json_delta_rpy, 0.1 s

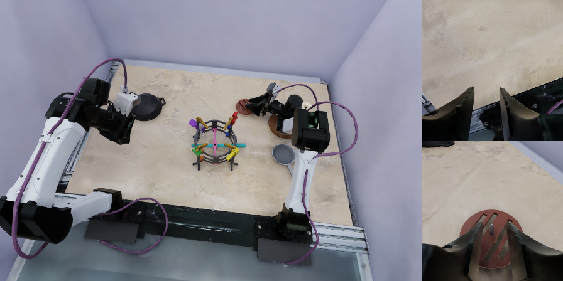R 530 -167 56, 38 92 0, 92 -38 2, 31. L 216 280 203, 38 -18 -91, -42 -91 0, 34. Camera -118 -37 864, 47 3 -88, 10 -99 2

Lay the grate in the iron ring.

{"right": {"rotation": {"roll": 0.3, "pitch": -0.1, "yaw": -0.2}}}
